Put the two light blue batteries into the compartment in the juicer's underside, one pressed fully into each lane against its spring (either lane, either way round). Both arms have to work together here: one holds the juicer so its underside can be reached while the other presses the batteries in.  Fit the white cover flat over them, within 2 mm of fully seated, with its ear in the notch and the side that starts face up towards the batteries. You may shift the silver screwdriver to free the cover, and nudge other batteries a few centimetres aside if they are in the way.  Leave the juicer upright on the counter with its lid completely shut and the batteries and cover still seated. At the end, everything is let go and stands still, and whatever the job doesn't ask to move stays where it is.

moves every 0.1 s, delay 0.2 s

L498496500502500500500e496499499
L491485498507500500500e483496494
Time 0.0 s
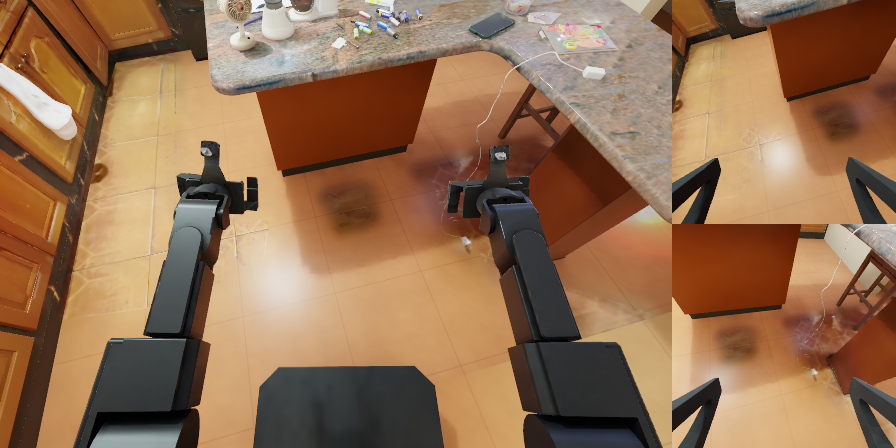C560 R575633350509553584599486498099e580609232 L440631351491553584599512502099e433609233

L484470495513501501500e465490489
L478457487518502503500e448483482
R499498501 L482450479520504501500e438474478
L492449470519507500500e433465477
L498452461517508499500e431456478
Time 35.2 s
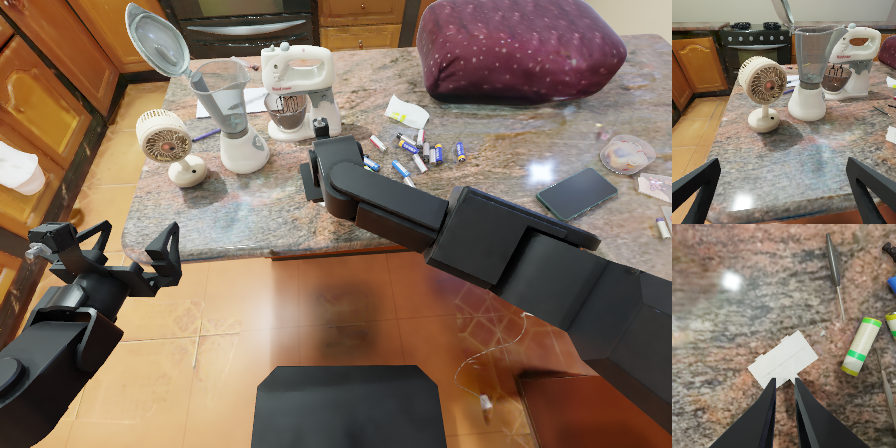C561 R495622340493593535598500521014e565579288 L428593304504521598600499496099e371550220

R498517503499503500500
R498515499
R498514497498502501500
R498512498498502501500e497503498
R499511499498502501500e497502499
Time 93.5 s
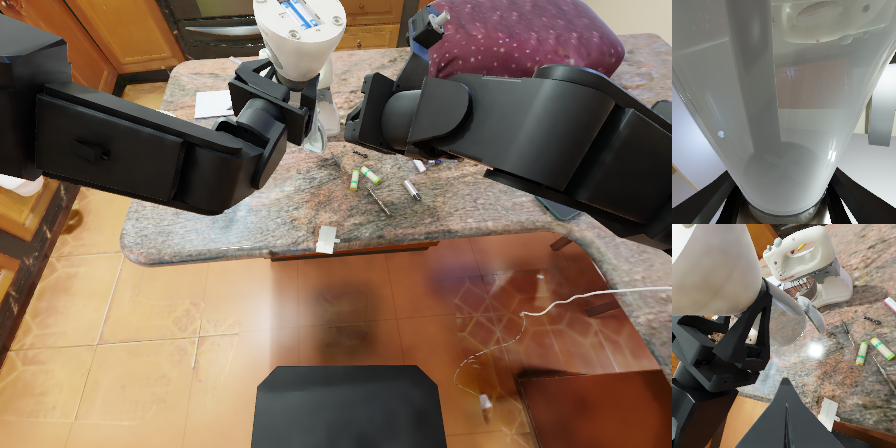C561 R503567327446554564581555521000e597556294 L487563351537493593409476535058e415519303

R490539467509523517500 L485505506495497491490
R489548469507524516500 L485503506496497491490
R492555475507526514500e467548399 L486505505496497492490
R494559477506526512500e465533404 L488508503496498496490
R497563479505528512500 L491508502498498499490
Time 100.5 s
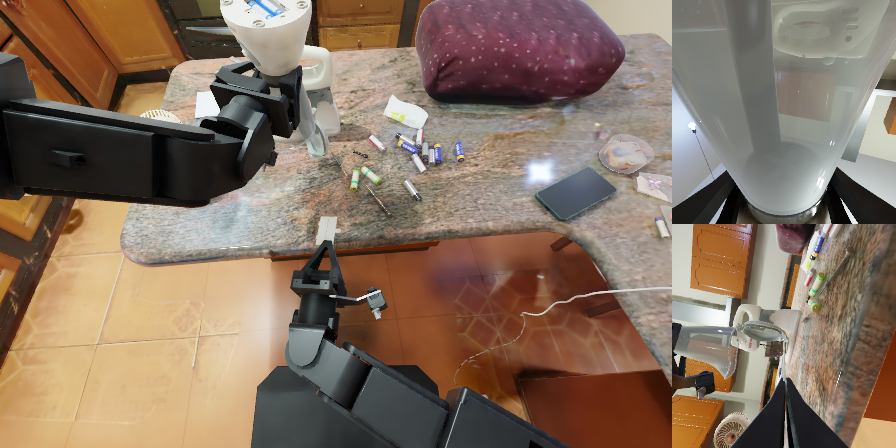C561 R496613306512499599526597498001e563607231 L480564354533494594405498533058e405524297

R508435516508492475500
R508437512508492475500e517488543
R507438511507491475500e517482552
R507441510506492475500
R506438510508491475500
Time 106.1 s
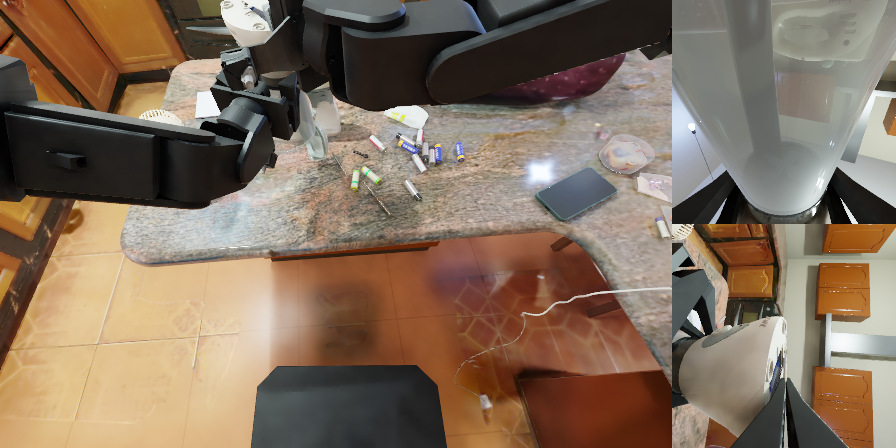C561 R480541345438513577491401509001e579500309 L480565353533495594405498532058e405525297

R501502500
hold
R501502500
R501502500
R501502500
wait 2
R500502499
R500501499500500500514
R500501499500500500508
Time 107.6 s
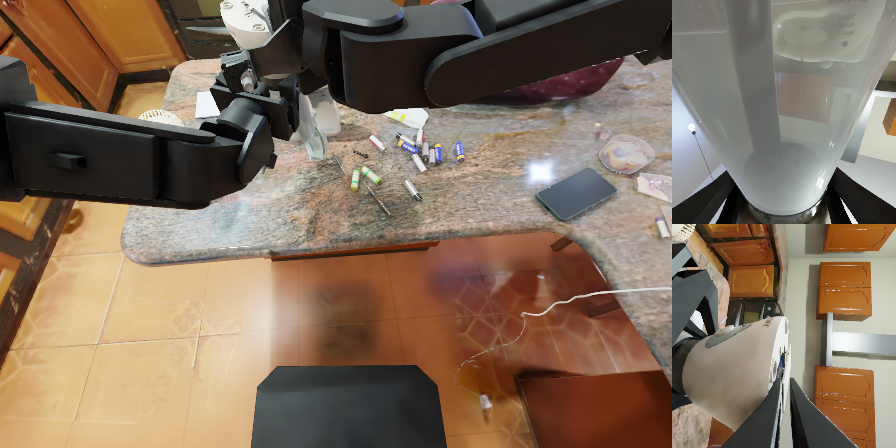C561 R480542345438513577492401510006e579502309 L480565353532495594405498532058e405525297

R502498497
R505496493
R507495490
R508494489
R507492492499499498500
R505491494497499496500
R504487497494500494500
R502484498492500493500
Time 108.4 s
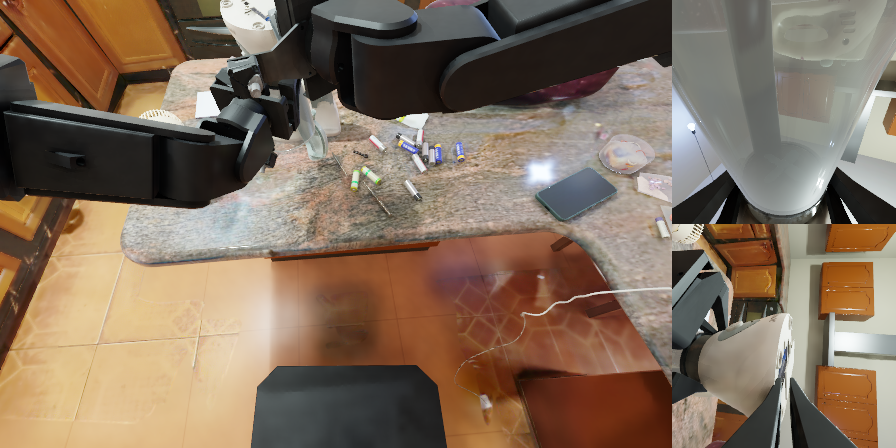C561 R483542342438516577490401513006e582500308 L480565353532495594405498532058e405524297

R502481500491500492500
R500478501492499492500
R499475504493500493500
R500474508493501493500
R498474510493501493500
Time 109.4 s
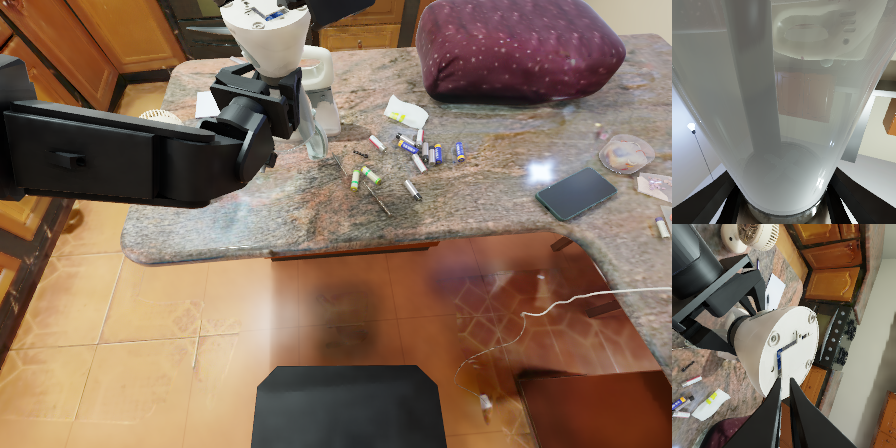C561 R485537340451565558459424551006e579476301 L480565353532495594405498532058e405524297

R482497525
R489506516
R496516509
R497519506
R499517503
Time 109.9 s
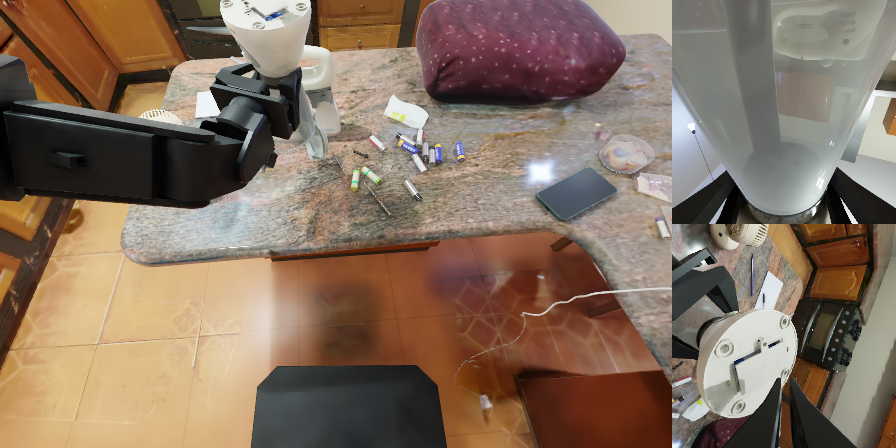C561 R479535348453566558459425552006e572475302 L480565353532495594405498532058e405524297

R500514502
R499513502
R499514500
R499515499
R500518498
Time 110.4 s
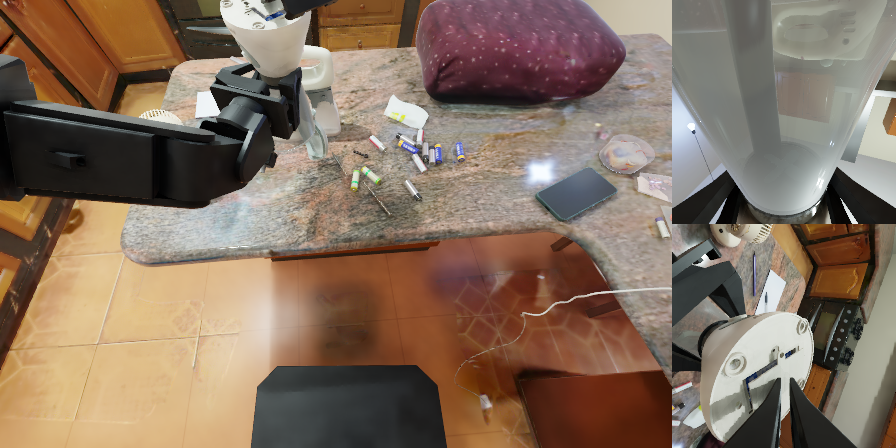C561 R479541350453566559460425552006e571479304 L480565353532495594405498532058e405524297

R500517498499499497500
R500514496498499497500
R500510497
R500509497
R500509497
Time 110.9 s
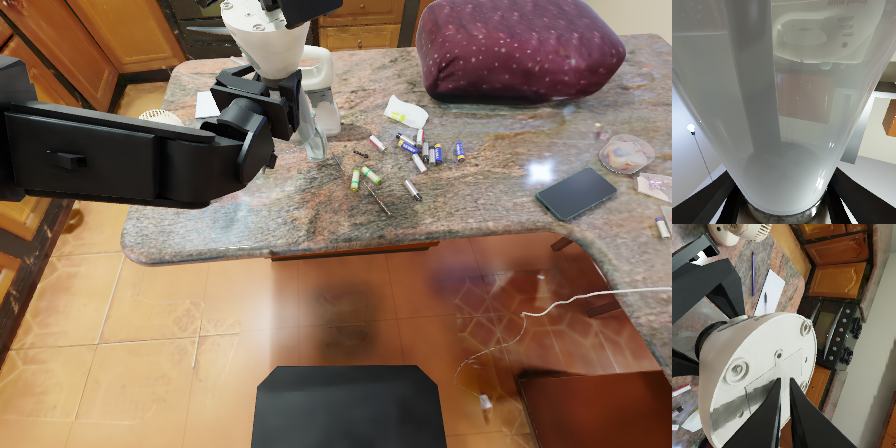C561 R479543350452565559461424552006e571481305 L480565353532496595405498532058e405525297

R500509497
R500509498
R500507498 L501498501
R500507498 L501497501
R500507498 L500497501
R501493496 L500497501
R502479494 L500498501
R509469491 L501498501
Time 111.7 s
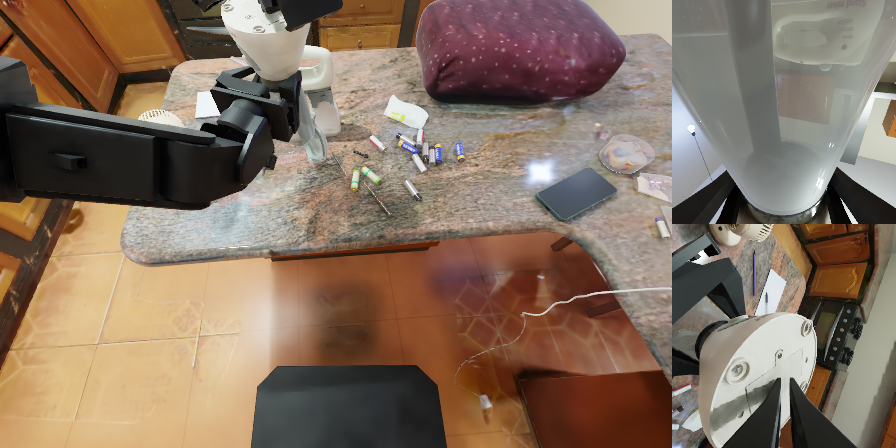C561 R479543350453565559460424552006e571480305 L480566353532496594405499532058e405525297

R515463490
R531467484503500502500 L495504500498498491490
R543471482504500503500 L489508499496496482490
R538480481502499502500 L479514501493493474490
R526483484e535500485 L472518502493491470490
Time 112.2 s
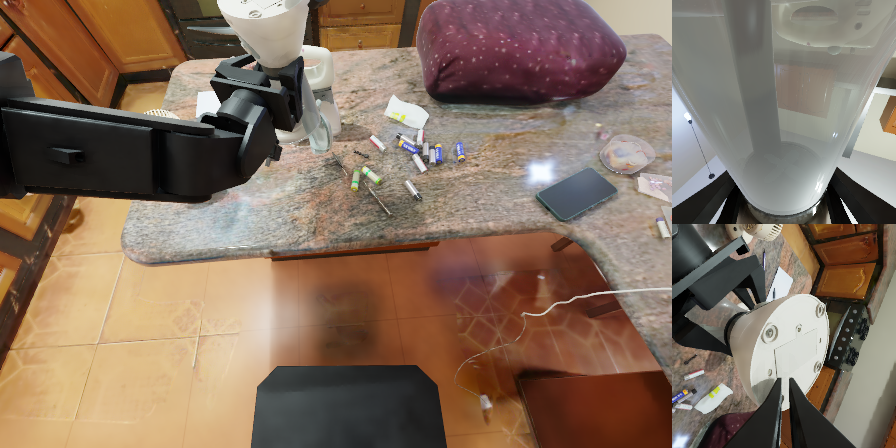C561 R487537345455569557458427554005e578475300 L481561354532490594406507533058e404526296

R510483491503499502500e519500491 L471515503494490469490
R501485495503499503500 L474514503493491470490
R500489499503500502500 L474515502493492470490
R500489500503500502500 L475514502495492469490
R500489500503500501500 L474515502494491469490
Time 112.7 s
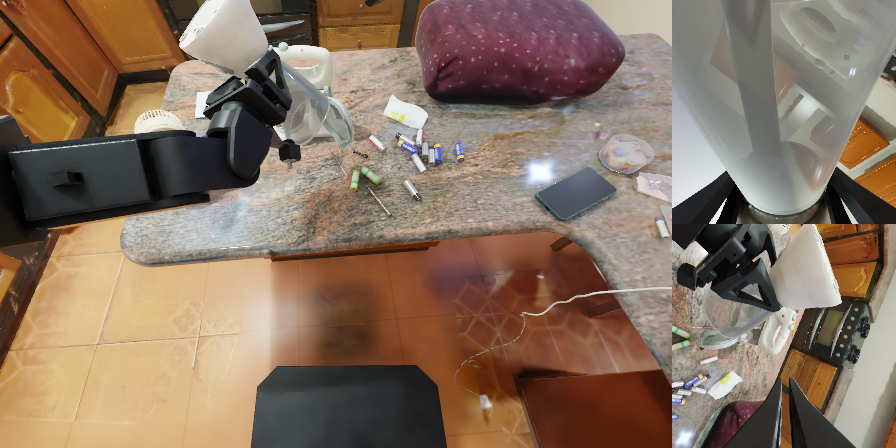C561 R497535340454569556457428554005e589475296 L473563354515486598419555521058e397541287

R500489500 L475516502493492470490
R500491500 L477515501494493470490
R501493500 L477515501495492469490
R501494501 L480516502498492470490
R500496500 L486519502500492470490
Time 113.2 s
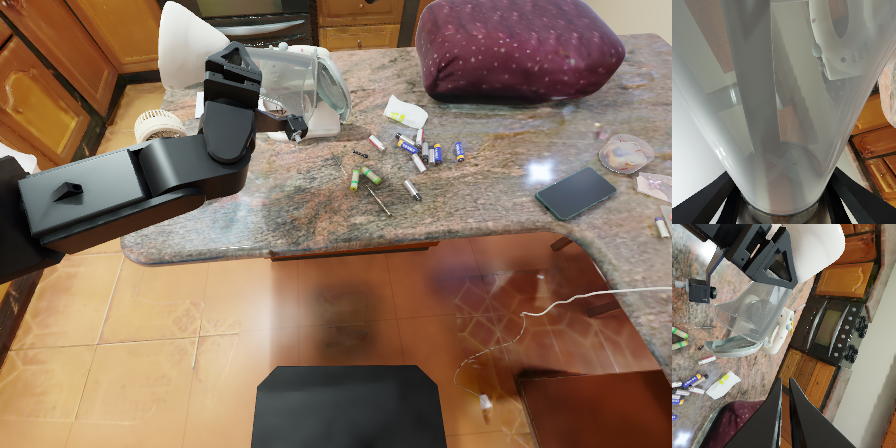C561 R497534340454568557458427553005e590475296 L462564356494490599468595508058e394553278

R499498500 L496523503502492469490
L502523503506492470490
L503525504507492471490
L502525504507491472490e537544491
L501524504507490472490e541543492
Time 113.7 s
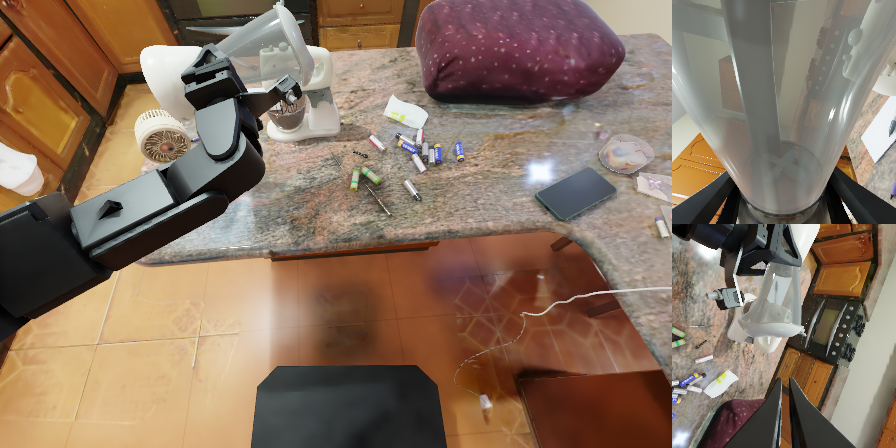C561 R497533340454567558458426553005e590474296 L456566358475489596518597516058e399565274

L502524504508490470490
L504525504509491472490
L503524505509490473490
L501529506509490473490
L500532508509490472490
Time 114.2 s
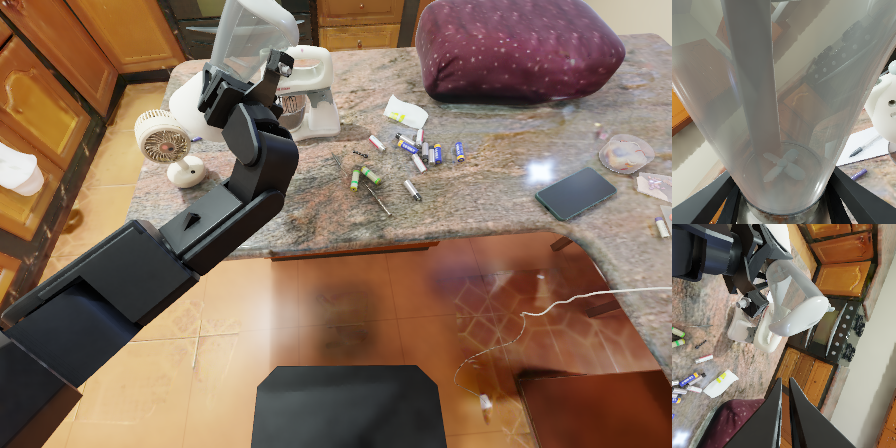C561 R497532340454567558458426553005e590474295 L455571360450491586563565543058e420584272

L493542511510488475490
L488549514511486477490
L486547515509486483490
L488537514510487487490e550506502
L494533506506492491490e543511492
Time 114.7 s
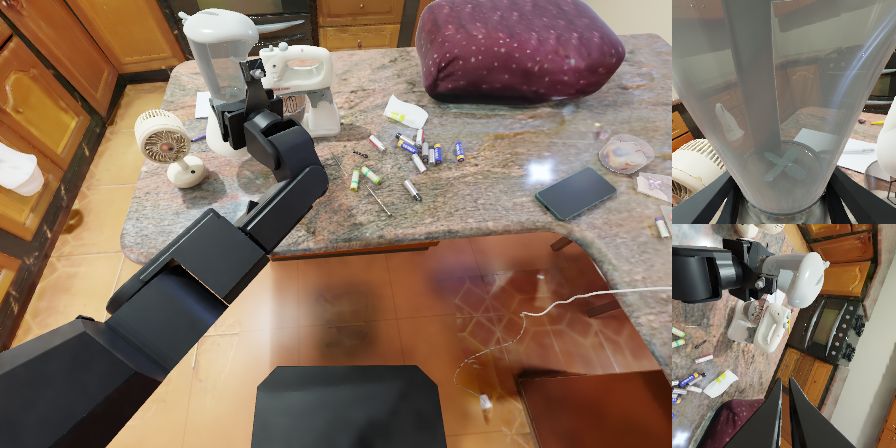C561 R497532340454567558458426553005e590474295 L449588366431502572572516568058e442589276

L500539499500495492490
L502536497
L499536494496499500490
L504528495497500500490
L506521495
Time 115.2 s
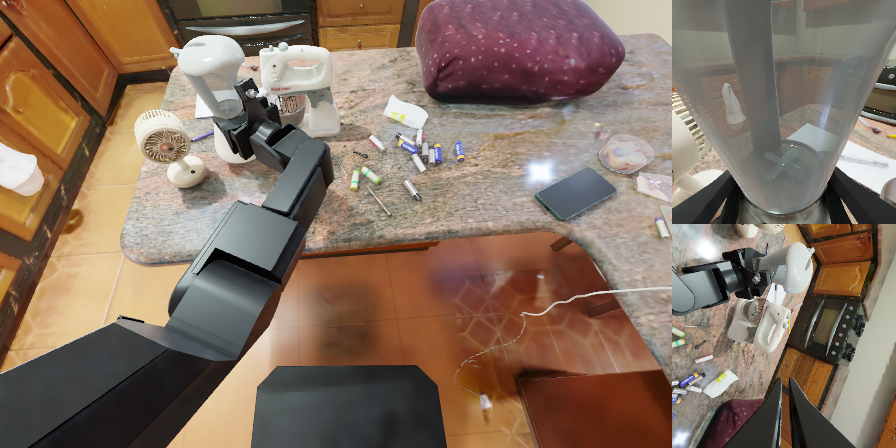C561 R497532340454567558458426553005e590474295 L445599370423502564564500577058e457591275

L507518496
L506516497
L506513496
L506510496e498501499
L507507497e497501499
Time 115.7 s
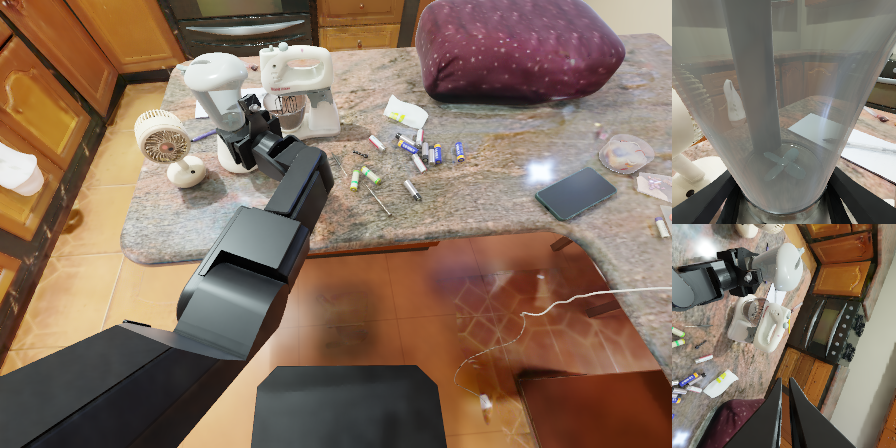C561 R497532340454567558458426553005e590474295 L444605369423503564564502577058e459591274

L506505499
L503506498
L502506498
L501506497
L501504498
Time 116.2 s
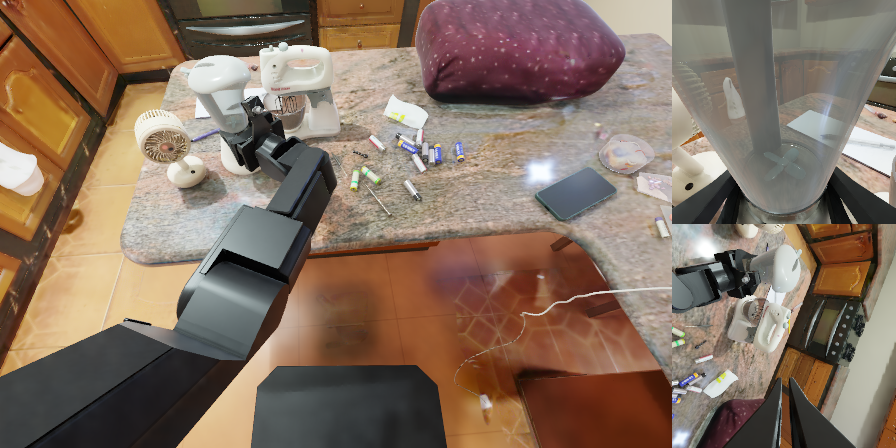C561 R497532340454567558458426553005e590474295 L446606369423504564564501577058e459591275

L500503499
L500504499
L500503499
L500503499
L500502499
L500502499
L500502499
L500503499
L500503499
L500503499
L500502499
L500502499
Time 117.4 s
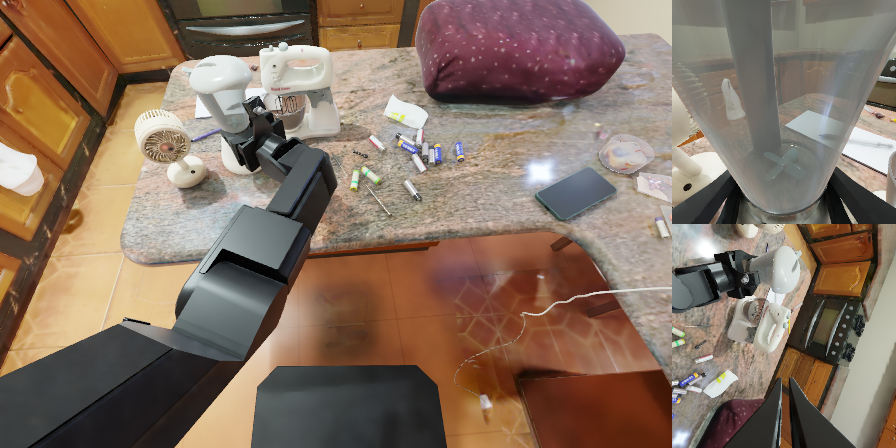C561 R497532340454567558458426553005e590474295 L446606369424503564565502576058e459591275

hold
L500502499
L500502499
L500502499
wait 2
L500501500500500500521
L500501500500500500521
L500501500500500500518
L500497503
L500495504
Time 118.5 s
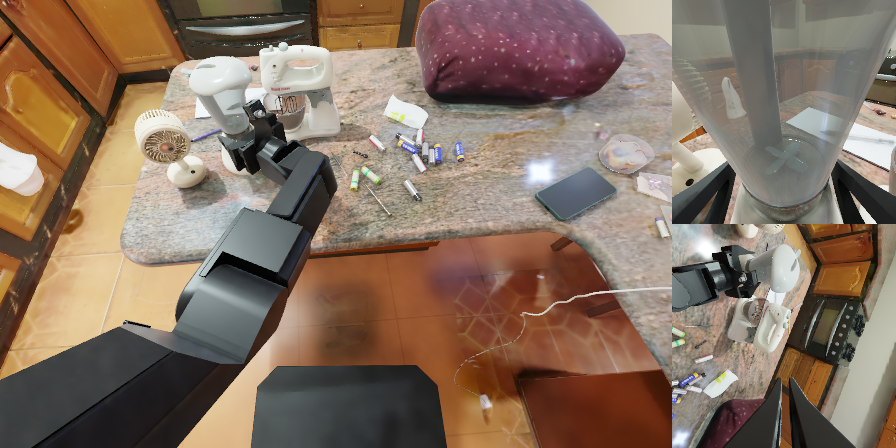C561 R497532340454567558458426553005e590474295 L446607368424504565565502576075e459592274

L499497502
L500498502
L500498502
L500498502
L510497493
L519497485
L528494481
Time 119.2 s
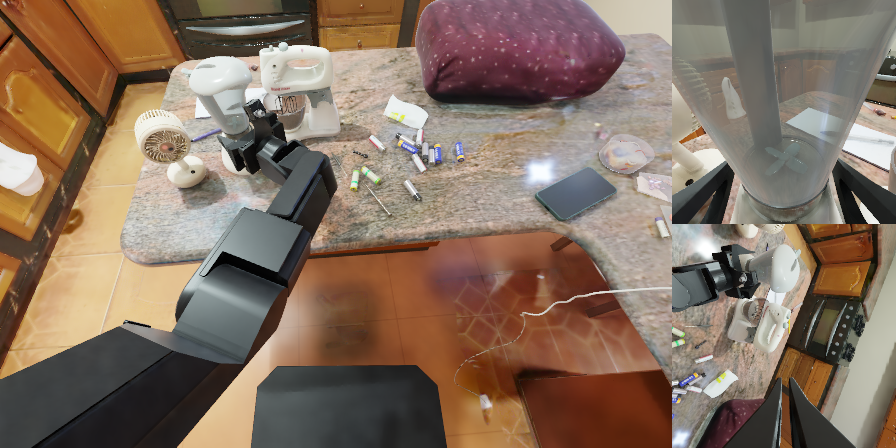C561 R497532340454567558458426553005e590474295 L446607368423504564564502577076e459592274

L534495478
L537492477501503499500
L537488477502503499500
L532489481502502499500
Re501501500 L521494490e506503496
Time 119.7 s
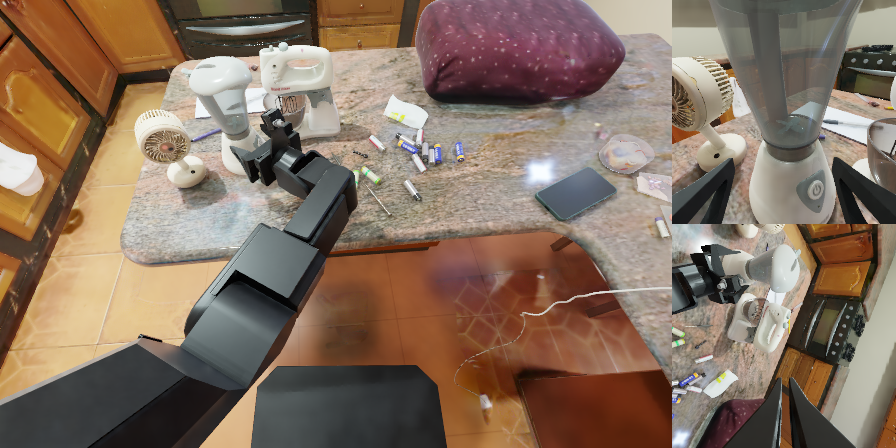C561 R497532340454567558458426553005e590474295 L456605359423504563563504577076e462594270

L517494492
L511496493
L508496497
L505498497
L504499497
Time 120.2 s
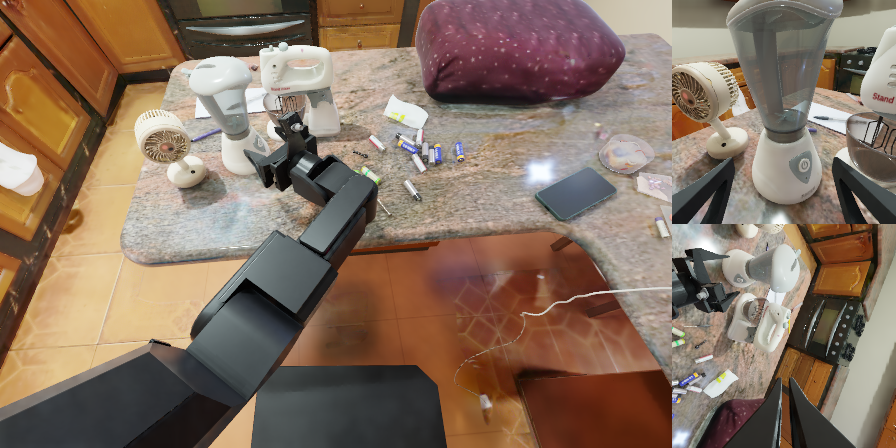C561 R497532340454567558458426553005e590474295 L463602355423504564564504577076e464595269

L504498497
L504499497
L504500498
L503500499
L503500500
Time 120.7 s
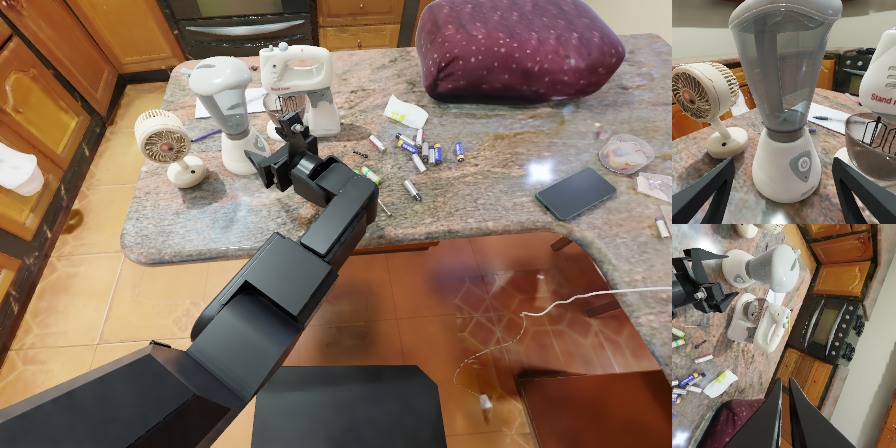C561 R497532340454567558458426553005e590474295 L463602354423504564564503577076e464595268

L503500500
hold
hold
hold
hold
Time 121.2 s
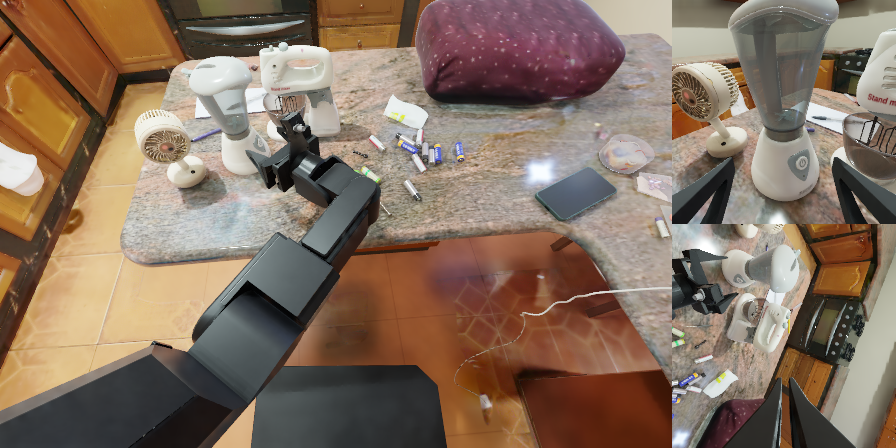C561 R497532340454567558458426552005e590474295 L464602354424504564565503576076e465595268

hold
hold
hold
hold
hold
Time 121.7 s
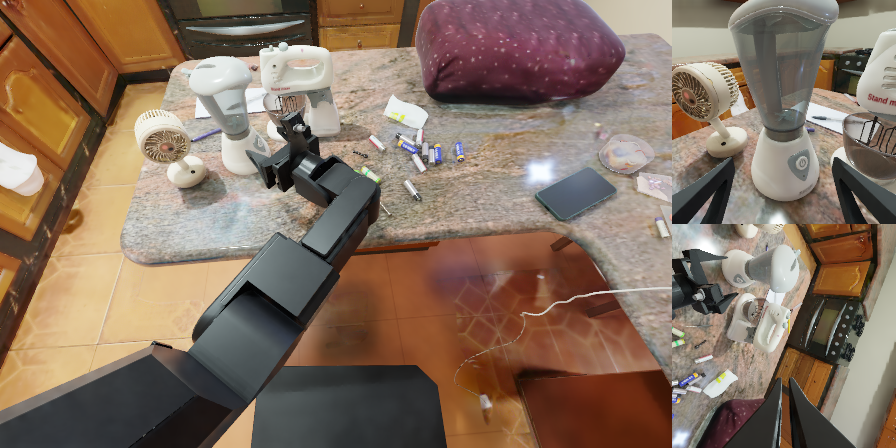C561 R497532340454567558458426552005e590474295 L464602354424504564565503576076e465595268

hold
hold
hold
hold
hold
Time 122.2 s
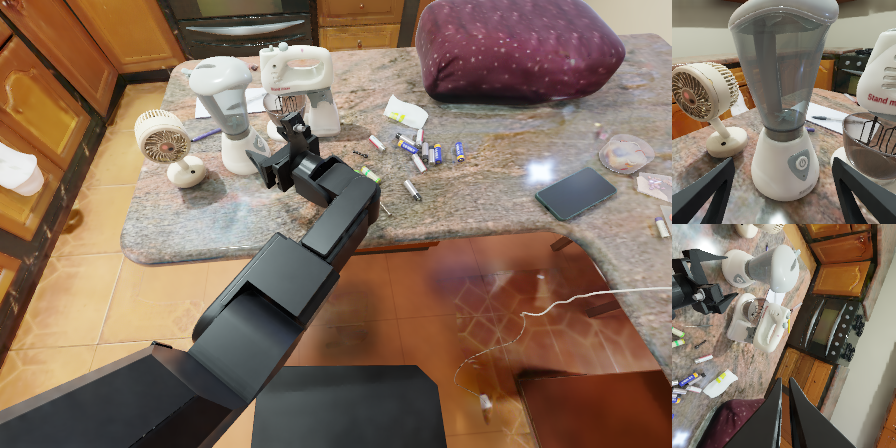C561 R497532340454567558458426552005e590474295 L464602354424504564565503576076e465595268

done
